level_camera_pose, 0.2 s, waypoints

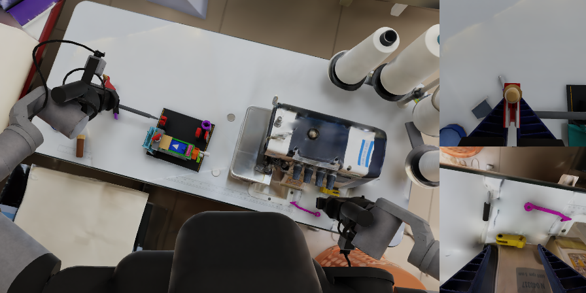R 326 1101 44, -4 98 17, -100 -6 6, 73. L -314 1051 358, 18 84 51, 95 -1 -32, 12. Camera 1159, 0 98 18, 100 0 0
R582775261496598517400494506073 L421763340518584551595499468012

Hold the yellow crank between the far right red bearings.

R583777263496598520401493514074 L422763339518584551595499468000
